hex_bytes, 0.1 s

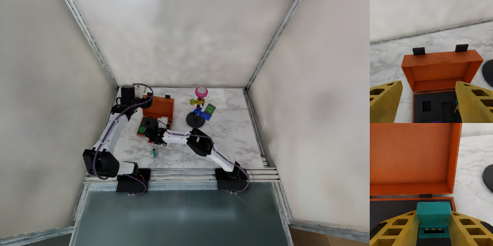R -119 901 515, 14 42 90, 99 1 -16, 34. L -229 695 573, 20 58 79, 97 0 -25, 64. Camera 969, 2 87 50, 100 -2 0

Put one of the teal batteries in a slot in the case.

7E17F580F7F27FB7E8FFF80080080080080080050C
